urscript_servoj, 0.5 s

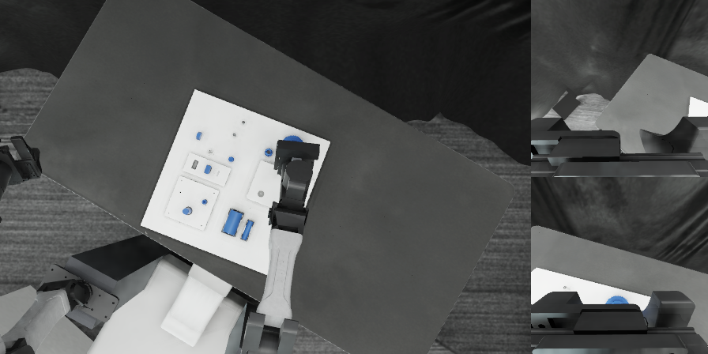R joints 16 132 99 0 -4 -3, 584 -65 50, 77 31 -56, 37 -93 0, 42. L joints 36 73 71 -41 0 2, 274 451 221, 60 44 -67, 57 -82 -3, 74. Camera 442 -57 1194, 4 2 -100, 47 -88 0
servoj([0.2875, 2.3104, 1.7225, -0.0023, -0.0742, -0.0508]) # right
rq_move(110) # right
servoj([0.6310, 1.2773, 1.2446, -0.7080, 0.0017, 0.0375]) # left
rq_move(0) # left

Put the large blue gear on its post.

servoj([0.2923, 2.3678, 1.7635, -0.0073, -0.0711, -0.0466]) # right
rq_move(109) # right
